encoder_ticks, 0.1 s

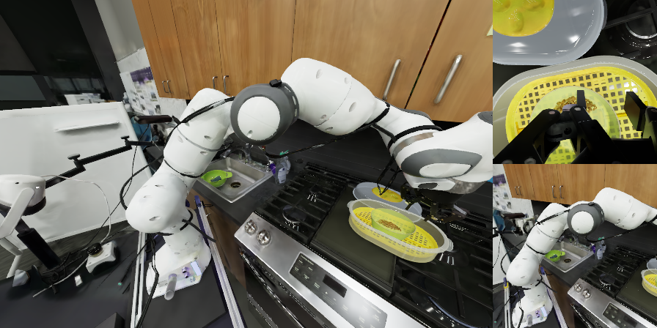R joints -27 38 -5 -79 25 128 136, 701 -352 349, 35 13 -93, 0 -99 -14, 45. Camera 40 -426 753, 40 79 -47, 88 -47 -4
1741,2483,1990,1145,2335,3501,3597,45

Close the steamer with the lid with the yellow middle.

1808,2422,2040,964,2413,3801,3565,45
